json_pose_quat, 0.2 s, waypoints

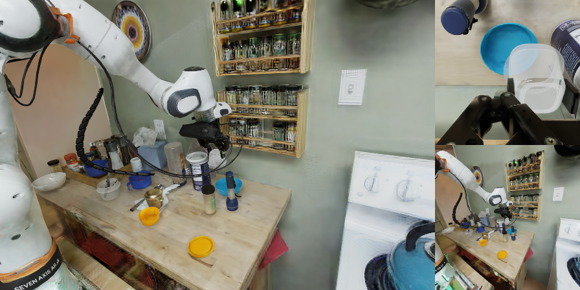R 595 -151 186, 26 2 -96, -3 100 1, 54. Camera -72 -617 540, 77 53 -36, 54 -84 -8
{"arm": {"position": [0.595, -0.151, 0.186], "rotation": [0.133, -0.012, 0.991, 0.008], "gripper": 0.054}}

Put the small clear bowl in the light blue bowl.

{"arm": {"position": [0.614, -0.168, 0.152], "rotation": [0.129, 0.033, 0.991, -0.006], "gripper": 0.014}}
